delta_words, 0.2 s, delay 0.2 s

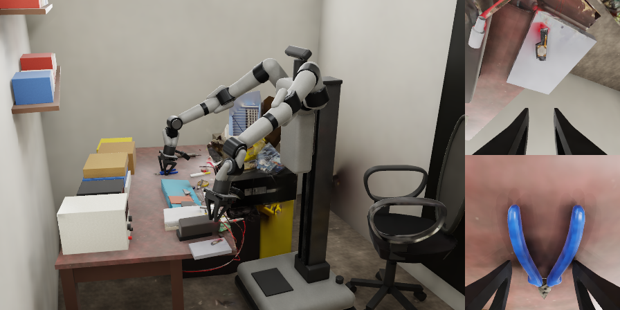R -331 809 1983, -24 97 -11, 42 0 -91, 56. L -63 709 1320, -24 94 -25, 71 0 -70, 22. Camera 822, 0 34 94, 100 0 0

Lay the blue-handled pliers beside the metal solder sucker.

R left 4 down 2 near 5 tipleft 1 open 1 L right 0 open 1
